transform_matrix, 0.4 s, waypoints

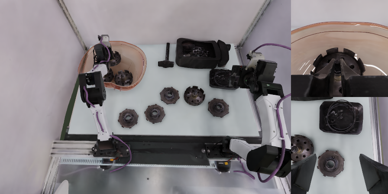R 309 -356 229, 77 -7 -64, -9 -100 0, 85. L 626 365 123, 95 0 -30, 0 -100 0, 9. Camera -156 64 950, 46 6 -88, 2 -100 -6
right matrix: 0.637 -0.089 0.766 0.309 -0.060 -0.996 -0.066 -0.356 0.769 -0.004 -0.640 0.229; gripper: 0.085
left matrix: 0.302 0.000 0.953 0.626 -0.001 -1.000 0.000 0.365 0.953 0.000 -0.302 0.123; gripper: 0.009

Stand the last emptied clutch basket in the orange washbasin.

right gripper: 0.086
left matrix: 0.187 0.011 0.982 0.628 -0.030 -0.999 0.017 0.373 0.982 -0.033 -0.187 0.113; gripper: 0.000
